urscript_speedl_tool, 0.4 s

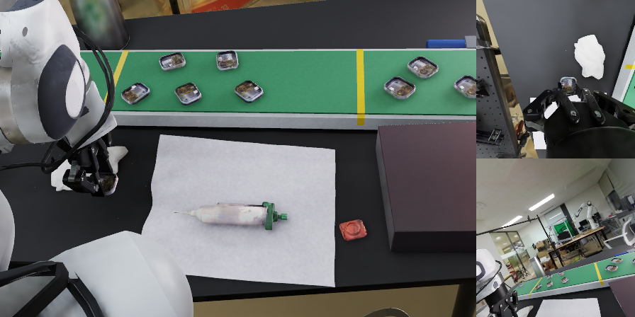R -289 682 551, -3 100 2, 12 -2 99, 39. Camera 748, -8 76 64, 99 11 0

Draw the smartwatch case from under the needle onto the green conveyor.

speedl(in_tool([0.084, 0.108, -0.032, 0.01, 0.00, -0.02]), a=5)
rq_move(255)
